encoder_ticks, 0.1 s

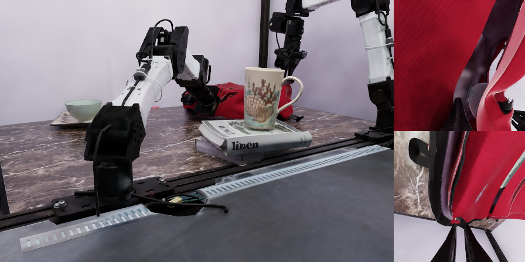R joints 7 106 97 -71 1 -113, 385 -378 144, 14 0 -99, 88 45 13, 15. L joints -46 155 128 -7 12 -78, 468 -123 29, 41 -72 -56, 23 -51 83, 0. Camera -552 563 269, 83 -49 -25, -51 -86 -1
2127,3259,3147,1238,2064,764,15,1529,3816,3500,1968,2189,1155,0

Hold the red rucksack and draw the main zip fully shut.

2125,3260,3152,1227,2061,763,15,1539,3817,3495,1944,2181,1154,0
